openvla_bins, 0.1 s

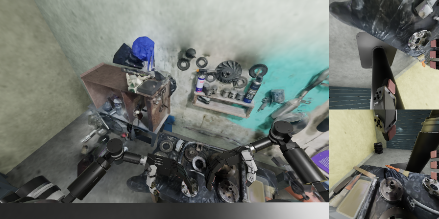R 362 361 649, -44 47 -76, -41 65 64, 117, tips -38 84 168, 68 210 227, 67 238 202, 64 257 170. L -9 417 689, 41 62 -67, -60 -38 -71, 122, tips -35 -91 164, 69 -223 214, 65 -250 189, 61 -267 155. Base. Camera 929, 0 -71 -71

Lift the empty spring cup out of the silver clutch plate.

129 128 128 128 128 128 255 128 128 128 128 128 128 128 128 128 128 128 128 130 127 132 131 129 132 255 128 128 128 128 128 128 128 128 128 128 128 128 128 128 128
